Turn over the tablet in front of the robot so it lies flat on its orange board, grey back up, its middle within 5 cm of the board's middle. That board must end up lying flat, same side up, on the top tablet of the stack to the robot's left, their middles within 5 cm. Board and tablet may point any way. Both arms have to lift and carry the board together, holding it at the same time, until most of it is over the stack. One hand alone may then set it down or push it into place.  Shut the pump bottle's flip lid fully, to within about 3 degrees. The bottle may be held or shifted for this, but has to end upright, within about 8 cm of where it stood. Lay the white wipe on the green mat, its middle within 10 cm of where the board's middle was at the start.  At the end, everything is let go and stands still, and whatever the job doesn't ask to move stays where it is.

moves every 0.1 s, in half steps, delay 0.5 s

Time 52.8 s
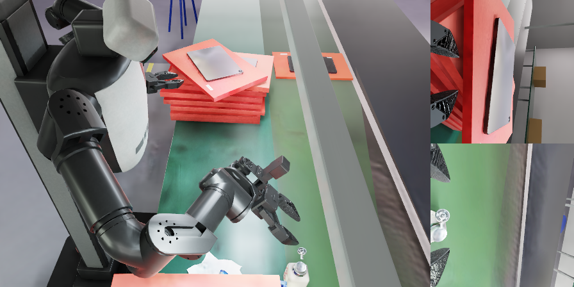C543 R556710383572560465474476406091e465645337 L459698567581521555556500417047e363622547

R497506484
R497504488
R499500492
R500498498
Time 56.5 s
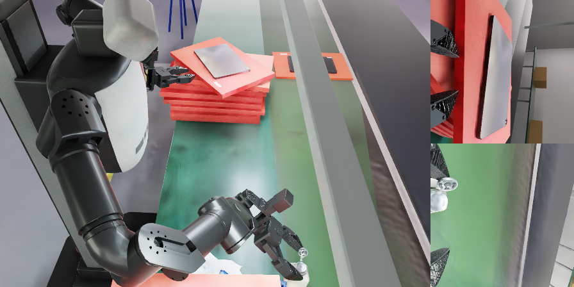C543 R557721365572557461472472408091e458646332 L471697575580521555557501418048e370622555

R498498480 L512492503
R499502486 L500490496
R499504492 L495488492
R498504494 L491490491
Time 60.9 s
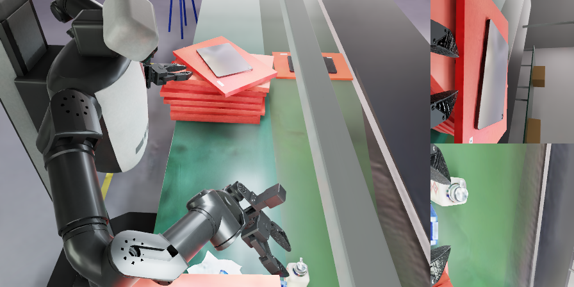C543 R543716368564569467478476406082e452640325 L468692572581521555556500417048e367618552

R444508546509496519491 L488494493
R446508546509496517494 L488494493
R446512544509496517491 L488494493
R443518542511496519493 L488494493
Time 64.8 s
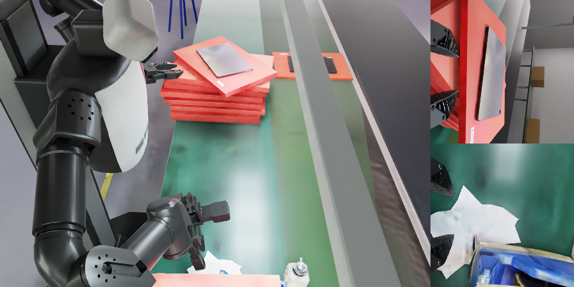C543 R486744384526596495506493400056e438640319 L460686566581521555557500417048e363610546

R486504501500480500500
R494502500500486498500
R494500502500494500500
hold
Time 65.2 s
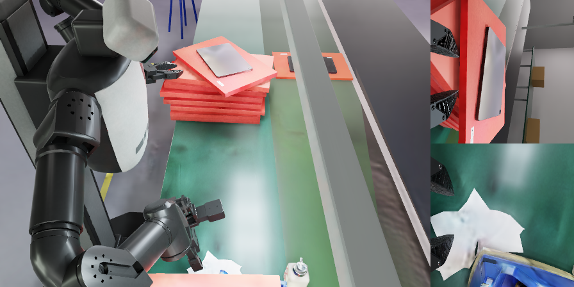C543 R483745385527596499522493403056e437639318 L460686566581521555557500417048e363610546

hold
hold
R502504500
R502512498
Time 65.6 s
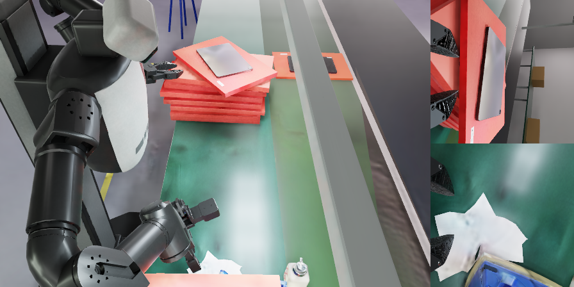C543 R481746385527596502531493405056e436638318 L460686566581521555557500417048e363610546

R502512498
R500512498
R500514498
R500512498
R500512500
R500512500
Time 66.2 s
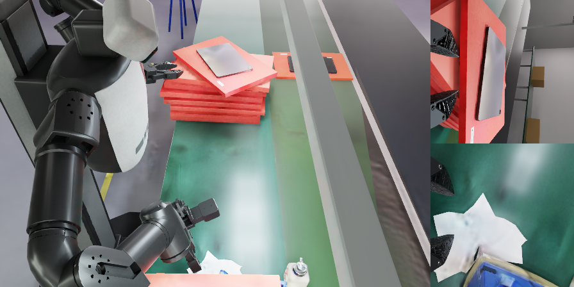C543 R481747385527596502532493405056e437638318 L460686566581521555557500417048e363610546

R498512500
R500512500
R500510500
R500510500
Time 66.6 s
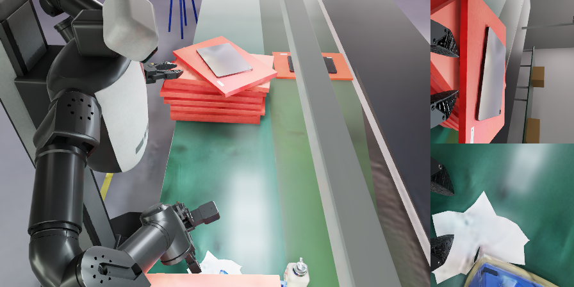C543 R482749385527596502532493405056e437639318 L460686566581521555557500417048e363610546

R500510500
R500508500
R500508500
R500510500
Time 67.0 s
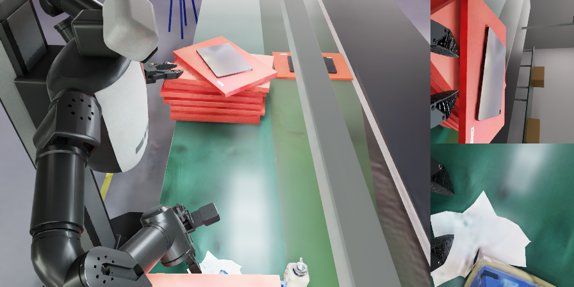C543 R481751384527596502532493405056e437640319 L460686566581521555557500417048e363610546

R500500500
R500500500
hold
hold
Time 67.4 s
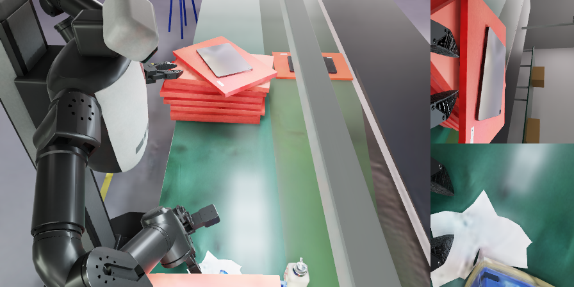C543 R482752384527596502532493405056e437640319 L460686566581521555557500417048e363610546

R502498494500500500484
R505498488500500500483
R505498492500500500487
R507498488500500500479
R507500486500500498482
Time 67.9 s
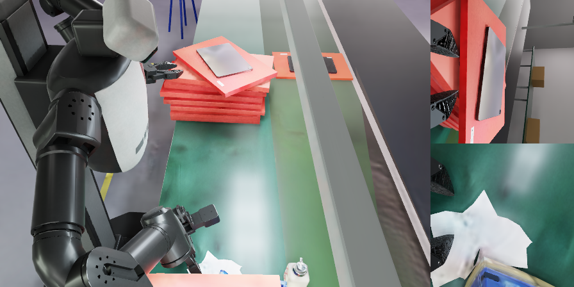C543 R481752384527596502532493405056e437640319 L460686566581521555557500417048e363610546

R507500486498500498486
R507500486498502500469
R507500485498502500471
R505502486498500500477
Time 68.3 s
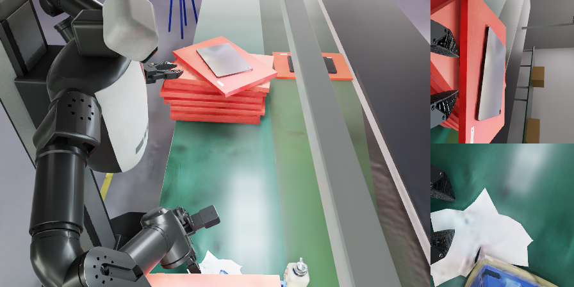C543 R481752383526597502532494406038e437639318 L460686566581521555557500417048e363610546

R503502490498500500489
R503502492498502500489
R503502492498502500489
R503502492
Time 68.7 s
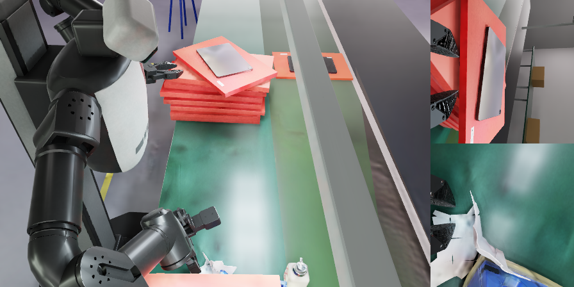C543 R482751382527596502532494406012e436639318 L460686566581521555557500417048e363610546

R503502492
R502502494
R502502494
R502502494
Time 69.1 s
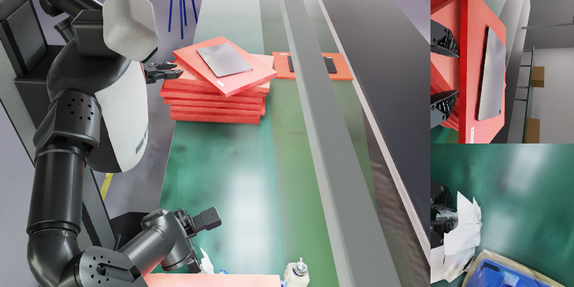C543 R482751382526596502532493406012e436638318 L460686566581521555556500417048e363610546

R502502494
R502502496
R502500496
R502500496
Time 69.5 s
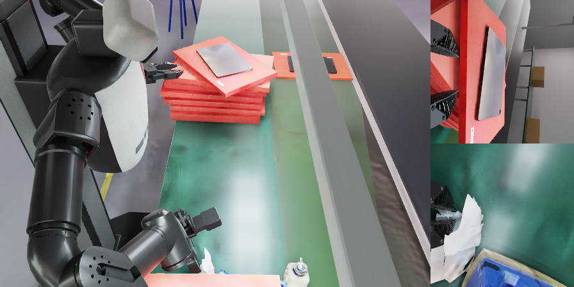C543 R482751381526596502532493405012e436638318 L460686566581521555556500417048e363610546

R500502496
R500502496
R502500496
R502500496
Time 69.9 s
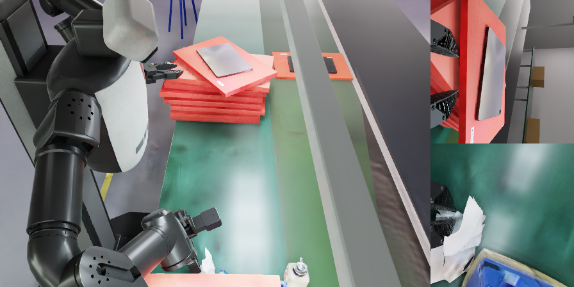C543 R482751381526596502532493405011e436638318 L460686566581521555556500417048e363610546

R502500496
R500502496
R500502496
R502500496
R502500496
R502500496
R500502496
R500500496
R500496496
R496492498
R492488499
R485488509
R483490511
R483492511
R481494511
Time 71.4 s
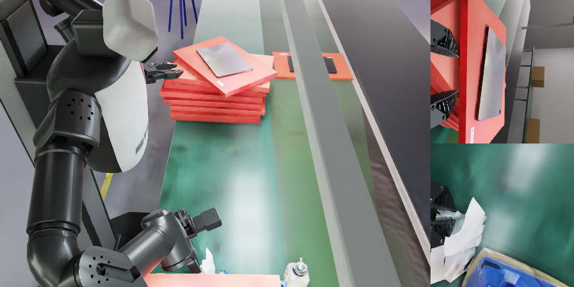C543 R482751380527596501531492405011e436638318 L460686566581521555556500417048e363610546

R485496509
R485496509
R485494509
R485496509
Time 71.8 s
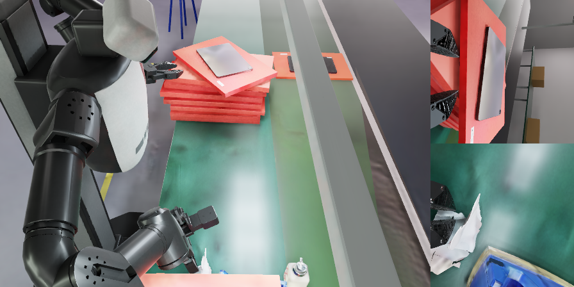C543 R480749381527596501531492405011e434637317 L460686566581521555556500417048e363610546

R491498507
R496498506
R498498506
R498498506
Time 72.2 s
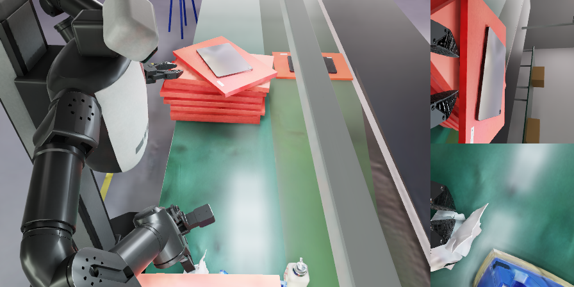C543 R477748382527596501531492405011e433637317 L460686566581521555556500417048e363610546

R498498506
R498498506
R498500504
hold
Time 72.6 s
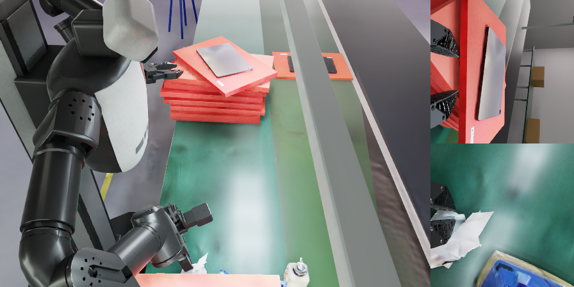C543 R477748382527596501531492405011e433637317 L460686566581521555556500417048e363610546

hold
hold
hold
hold
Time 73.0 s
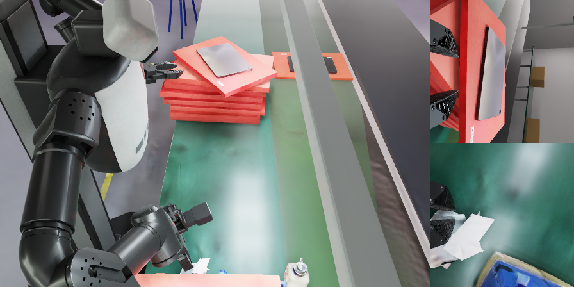C543 R476748382527596501531492405011e433637317 L460686566581521555556500417048e363610546

hold
hold
hold
hold
